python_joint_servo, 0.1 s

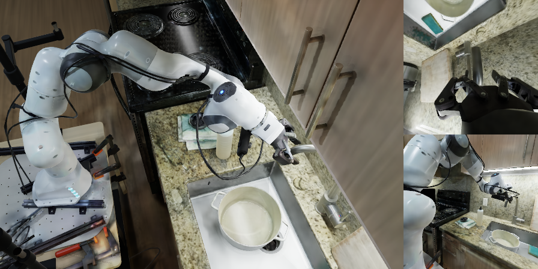R joints 10 28 -30 -103 27 173 -5, 762 -276 279, 64 -32 -70, 50 86 7, 70. Camera 312 -738 1149, 17 57 -80, 96 -28 0
arm.servo_j([0.166, 0.481, -0.522, -1.798, 0.471, 3.020, -0.084])
arm.gripper.move(0.070)

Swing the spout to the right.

arm.servo_j([0.147, 0.478, -0.505, -1.799, 0.475, 3.025, -0.105])
arm.gripper.move(0.068)
